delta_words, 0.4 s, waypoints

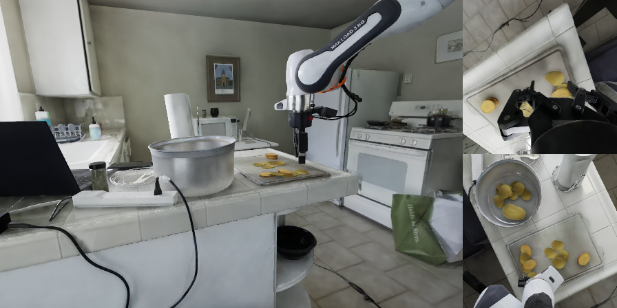R 230 196 789, 3 100 0, -15 1 -99, 83. Camera 243, -1 21 98, 100 3 0

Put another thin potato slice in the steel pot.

R right 8 down 1 near 23 tipleft 2
